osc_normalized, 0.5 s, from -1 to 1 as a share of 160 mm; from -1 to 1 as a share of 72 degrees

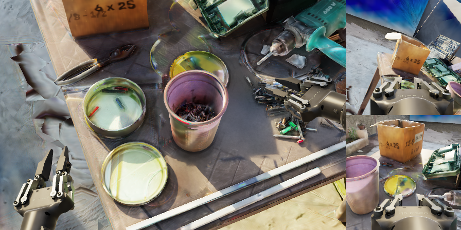R 541 -311 122, 80 33 -50, 39 -92 2, 27. L 529 114 186, 87 -41 -26, -31 -88 36, 27. Camera 126 72 966, 45 -18 -88, -38 -92 0

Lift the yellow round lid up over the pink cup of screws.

[0.371, 0.078, -0.088, -0.045, 0.081, 0.055, 0.49, -0.010, -0.261, 0.092, -0.122, 0.038, -0.058, 0.49]
